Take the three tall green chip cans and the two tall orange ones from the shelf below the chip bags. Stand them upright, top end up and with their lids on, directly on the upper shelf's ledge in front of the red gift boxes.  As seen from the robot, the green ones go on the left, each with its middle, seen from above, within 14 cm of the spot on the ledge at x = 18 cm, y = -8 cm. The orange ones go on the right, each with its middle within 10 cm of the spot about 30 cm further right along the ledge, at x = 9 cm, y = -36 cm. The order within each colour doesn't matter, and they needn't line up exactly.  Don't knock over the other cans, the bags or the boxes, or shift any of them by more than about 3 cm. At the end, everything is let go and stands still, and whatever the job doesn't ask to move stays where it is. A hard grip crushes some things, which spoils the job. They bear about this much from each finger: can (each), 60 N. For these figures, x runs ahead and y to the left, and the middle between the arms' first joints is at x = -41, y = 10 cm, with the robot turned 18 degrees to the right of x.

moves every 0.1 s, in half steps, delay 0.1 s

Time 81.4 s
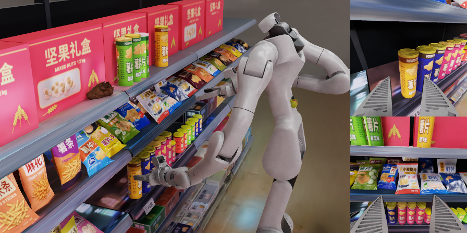C520 R530656756413533537538496593119e674618676 L461739701446536576582501557082e533647588

L462500556
L464498556
L472498544
L478500535
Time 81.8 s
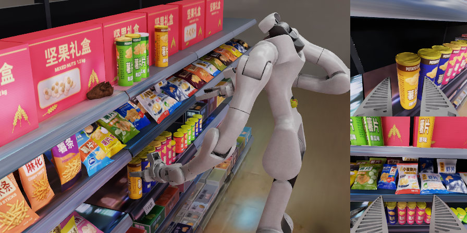C520 R530656756413533537538496593119e674618676 L454739710446536576582501557082e529647597

L480500530
L484496524
L487496520
L488498518
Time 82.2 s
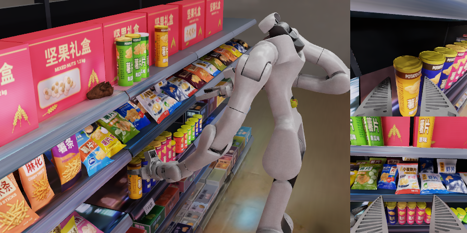C520 R530656756413533537538496593119e674618676 L451739715446537576582501557082e527647604

L490498517
L493498514
L497500508500498500495
L499500503500498500495
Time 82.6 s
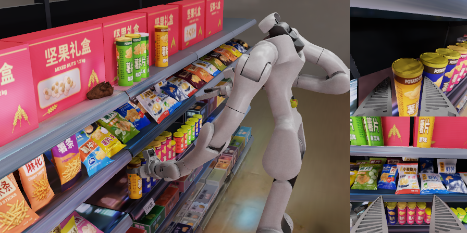C520 R530656756413533537538496593119e674618676 L449739718446536576582501557082e526646607

L500500500500498500490
L500500500500500500490
L502504499499500498490
L501504497499500498490
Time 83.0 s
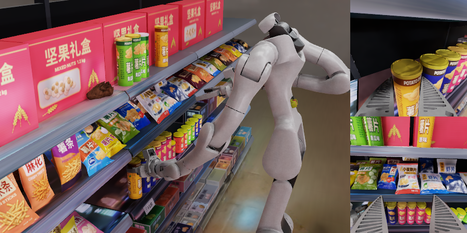C520 R530656756413533537538496593119e674618676 L449739718446536576581501558069e526646608

L499504498499500498495
L499502498500500500495
L499492498500500500495
L499482498500500500505
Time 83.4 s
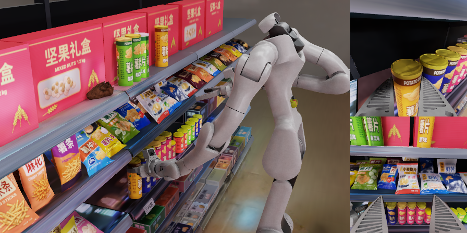C520 R530656756413533537538496593119e674618676 L449739719446536576582501558068e526646608

L499484498
L497492497
L495496498
L496494500
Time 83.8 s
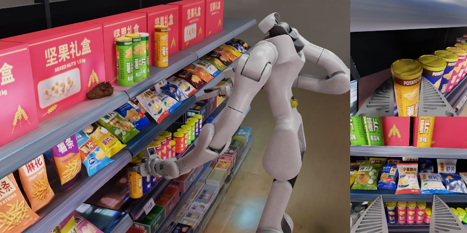C520 R530656756413533537538496593119e674618676 L450737718447537576582501557068e526646605

L496494500
L496494500
L496498502
L498498501
hold
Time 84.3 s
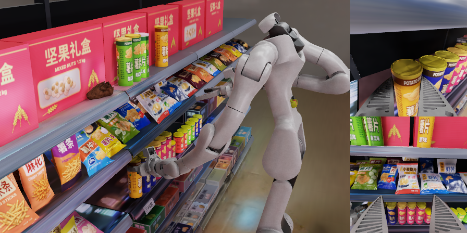C520 R530656756413533537538496593119e674618676 L449737718446537576582501558068e526646604

L498496501
hold
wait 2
L515498479
L530496457
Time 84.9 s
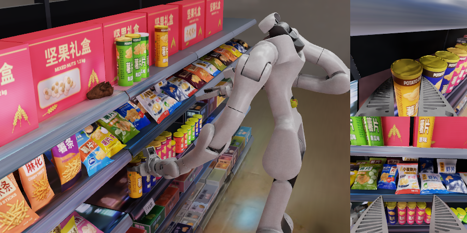C520 R530656756413533537538496593119e674618676 L450736718446536576582501558068e527646603

L548502444
L557502444
L562502445
L568498455497504497500
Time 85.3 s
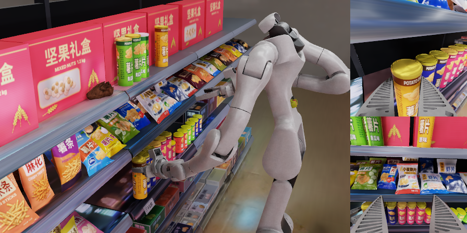C520 R530656756413533537538496593119e674618676 L458734709446535576582501558068e531646590

L573494466497506497500
L572490471e536494444
L550498480e528498467
L561478490499506498500
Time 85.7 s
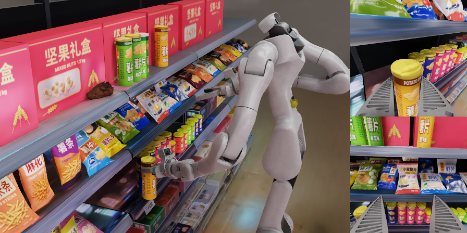C520 R530656756413533537538496593119e674618676 L468731703447536577583501556068e536644579

L571444495498510501500
L558416509498512501500
L536406520497510499500
L520398528498510501500e492464464
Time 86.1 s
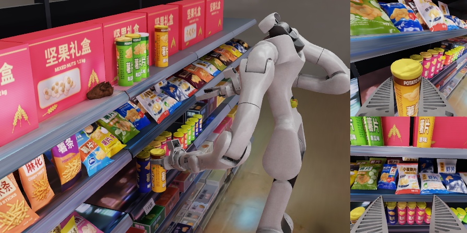C520 R530656756413533537538496593119e674618676 L480717704452536580586500551068e537639569

L522396532498510501500e492470471
L527402534499510498500
L524400533499510498500
L515396533498510501500
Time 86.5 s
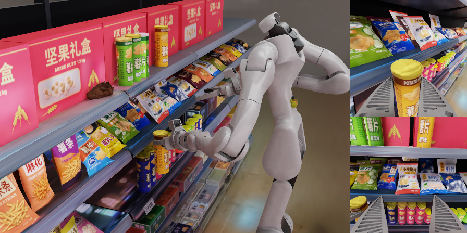C520 R530656756413533537538496593119e674618676 L483698710457536583589500547068e535633564

L514394535499510503500
L514394535499510503500e482486503
L514392535499508503500e482494509
L522394539500510500500
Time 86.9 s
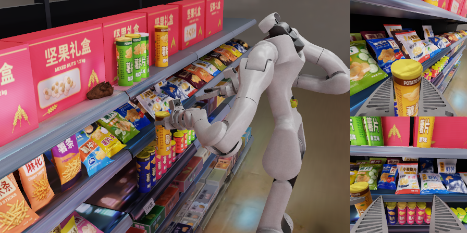C520 R530656756413533537538496593119e674618676 L485677716461536585591501541068e530627562

L518392540500510500500
L512388540499508503500
L512388540500506504500
L510384541502506504500e462518561
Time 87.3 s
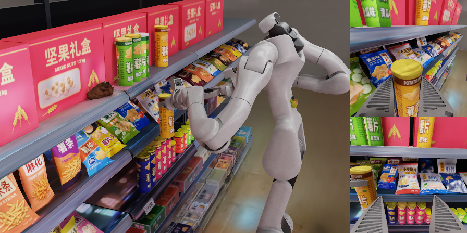C520 R530656756413533537538496593119e674618676 L489654725467537587594500535068e523626568

L511384543501506502500e459520575
L516386545501506502500
L514382544502506504500
L507384543502504504500
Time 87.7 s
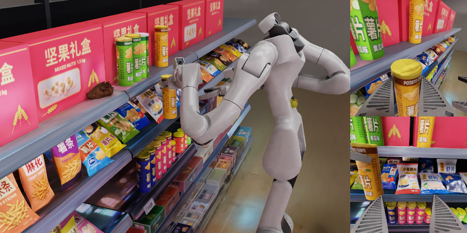C520 R530656756413533537538496593119e674618676 L492635731470538588595500532068e515628580

L505382543502504504500e426434573
L507382545502506504500e425406559
L497376540
L499378541502502504500
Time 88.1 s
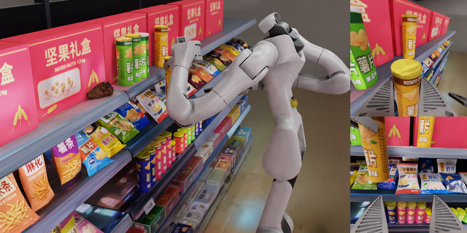C520 R530656756413533537538496593119e674618676 L496611740474538589596500528068e501615596

L505378543502504504500e451380544
L507378543503504503500e460368534
L499374539503502503500
L479396554502496504500
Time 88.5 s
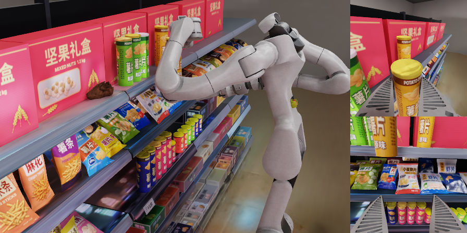C520 R530656756413533537538496593119e674618676 L498589748477537590597500525068e492594606

L465416568502490504500e492394555
L455454566501486502500e498416544
L443474556503484503500
L446496554501486502500
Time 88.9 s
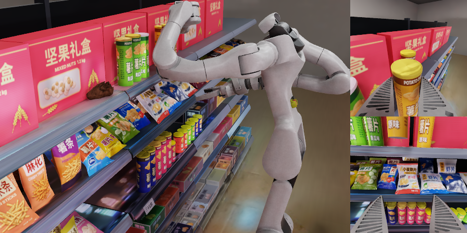C520 R530656756413533537538496593119e674618676 L491578760470537588595501532068e490576615

L469502536500492500500e503464518
L471504535e503462507
L452500537
L450506537
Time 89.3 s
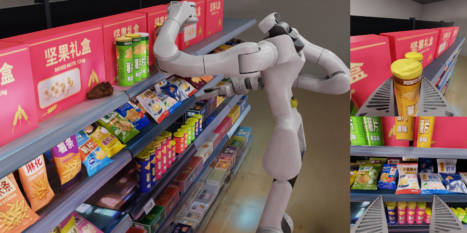C520 R530656756413533537538496593119e674618676 L485579768467537587593500536068e491571619

L471508529
L477512524
L480516519
L483516516
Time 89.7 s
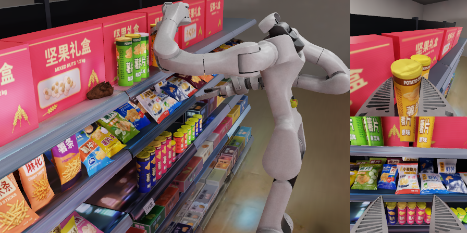C520 R530656756413533537538496593119e674618676 L477580774466536587593501536068e491570623

L484514515e502490506
L489508509e501488502
L490502502
L492508501
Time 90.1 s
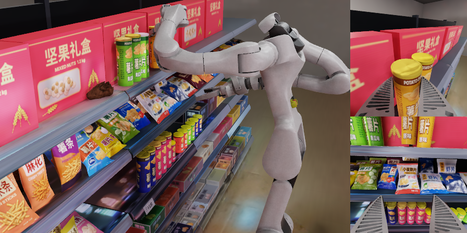C520 R530656756413533537538496593119e674618676 L476583777466537587593500536068e491569624

L494514502
L496514502
L496514502
L496514502
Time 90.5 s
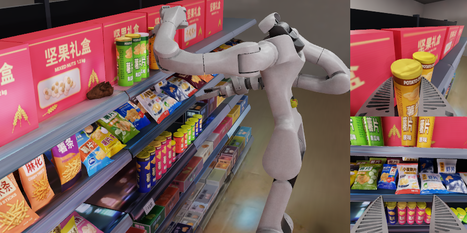C520 R530656756413533537538496593119e674618676 L475585777466537587593500536068e491570624

L498508501
L498504501
hold
hold
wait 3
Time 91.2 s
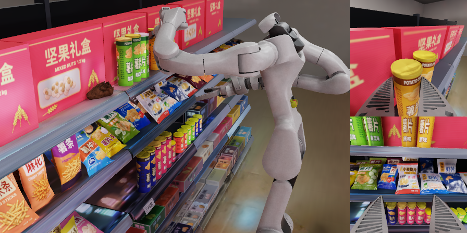C520 R530656756413533537538496593119e674618676 L475586777466536587593501536068e491571624

hold
L500504500
L500506500
L499506498500500500515
L499504498500500500515
L500502500500500500510
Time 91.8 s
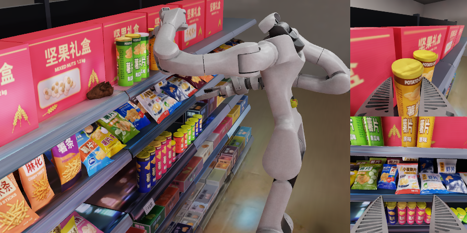C520 R530656756413533537538496593119e674618676 L475586777466536587593501537072e491571624

hold
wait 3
L511500474
L522500448
L530500436
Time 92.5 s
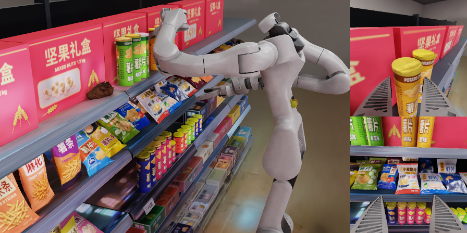C520 R530656756413533537538496593119e674618676 L476586774466536587593501536081e491572621

L533500439
L533500448
L526500457
L523500467e501480470
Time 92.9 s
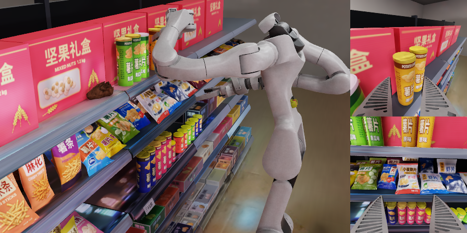C520 R530656756413533537538496593119e674618676 L483585763466536587593501536081e490574613

L520498475e502470473
L513488478
L510490483
L510496487
